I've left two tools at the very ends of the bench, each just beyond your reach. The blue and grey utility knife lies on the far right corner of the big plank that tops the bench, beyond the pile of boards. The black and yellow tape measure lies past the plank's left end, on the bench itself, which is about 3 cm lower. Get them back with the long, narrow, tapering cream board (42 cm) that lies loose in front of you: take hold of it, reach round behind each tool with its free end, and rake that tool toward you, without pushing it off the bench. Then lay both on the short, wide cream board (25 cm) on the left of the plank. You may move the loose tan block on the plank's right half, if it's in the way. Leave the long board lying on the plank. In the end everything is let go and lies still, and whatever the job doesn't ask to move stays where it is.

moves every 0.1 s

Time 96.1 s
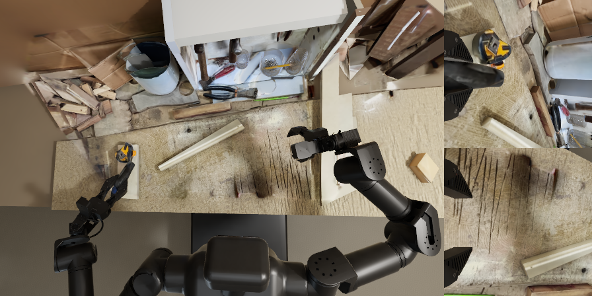C583 R547756277464593502476489597070e620710205 L373779246534558574591501459036e383713126

L495503493e506506496
L499501499
hold
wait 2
L500507499
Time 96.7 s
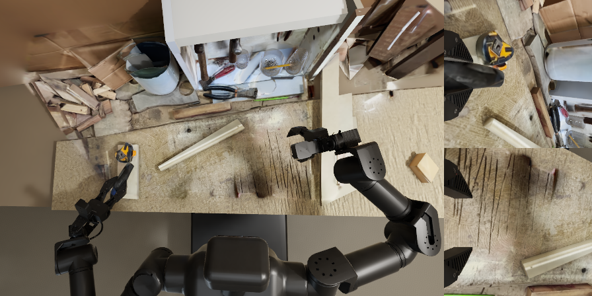C583 R547756277464593502476489597070e620710205 L372779246533557575591500459036e384714126

L500513499
L500516500
L500516500
L500516500
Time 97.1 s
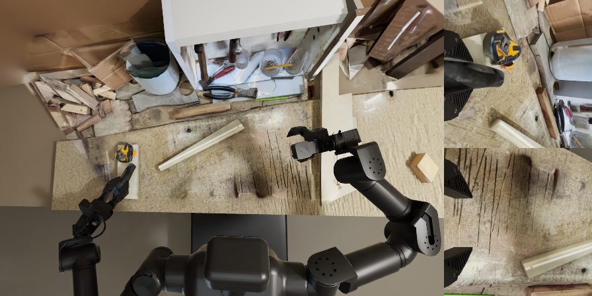C583 R547756277464593502476489597070e620710205 L372785245534557575591500459036e384717127

L500516500
L500515500500499500490
L500510500
L500507500
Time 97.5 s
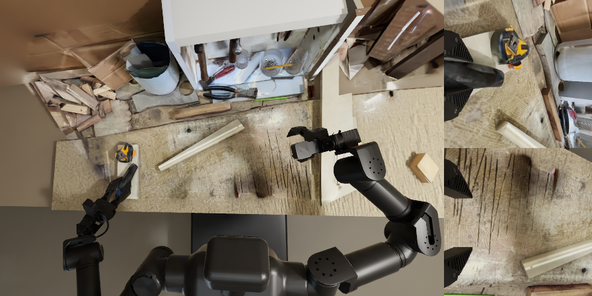C583 R547756277464593502476489597070e620710205 L372790245533557575592500460036e384719127

L499506501
L499505500500500500535
L500502501500500500535
L500502500499500500532
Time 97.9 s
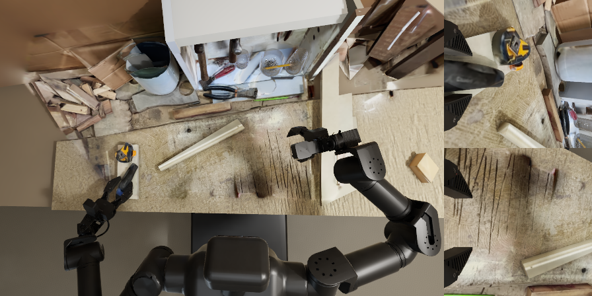C583 R547756277464593502476489597070e620710205 L372791245533557575592500460060e384720128

L500502500499500500516
L500501500499500500505
hold
hold
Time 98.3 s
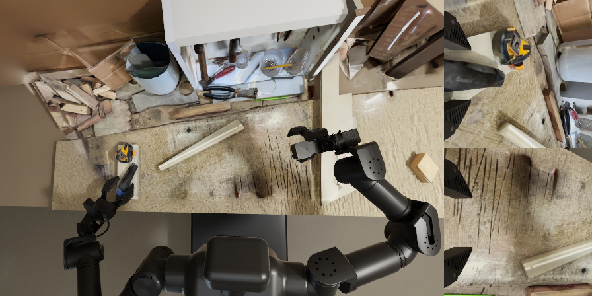C583 R547756277464593502476489597070e620710205 L372791245533557575592500460070e384720128

hold
L500494499
L500488500
L500485500
L500485499
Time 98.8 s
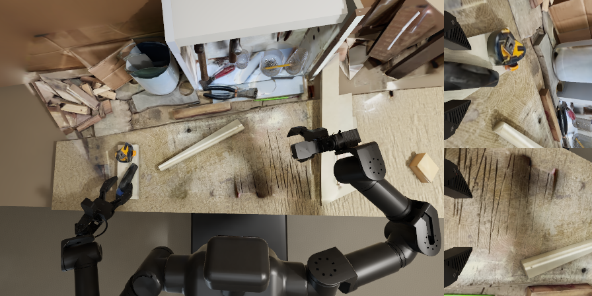C583 R547756277464593502476489597070e620710205 L372788246533558575592500460070e384718127

L500485499
L500485499
L500485499
L500485499
